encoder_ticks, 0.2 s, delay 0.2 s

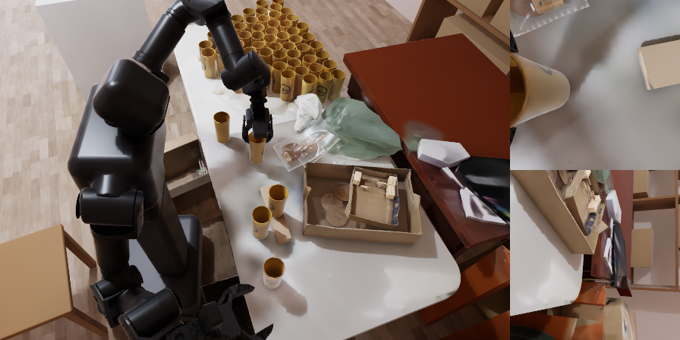R joints 8 -11 -56 -139 -3 55 78, 371 -429 239, 88 39 -26, 40 -91 0, 94. L joints 45 140 49 -125 67 58 -37, 383 188 147, 0 0 -100, -100 0 0, 62. Camera 322 -656 1154, 4 57 -82, 100 -5 1
2139,1918,1414,463,2012,2669,2931,94,2564,3641,2603,631,2805,2702,1627,62

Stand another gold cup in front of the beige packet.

2139,1918,1414,463,2012,2669,2931,94,2520,3642,2579,605,2689,2614,1522,48
